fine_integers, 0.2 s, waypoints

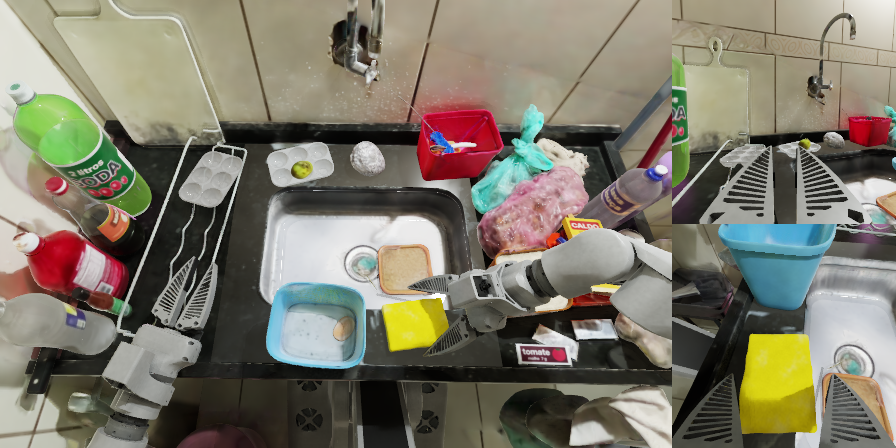R 383 -67 19, -8 55 -83, 99 14 0, 119. L 448 341 126, 96 -28 1, -28 -96 2, 29. Camera 242 97 735, 44 1 -90, 1 -100 -1
38277,-6714,1873,-17334,-19961,-5298,11905,44816,34081,12627,20600,-2713,20672,2864

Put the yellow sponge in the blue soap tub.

38285,-6748,1835,-17332,-19947,-5291,12000,29070,43757,8584,21174,-4477,25338,2984
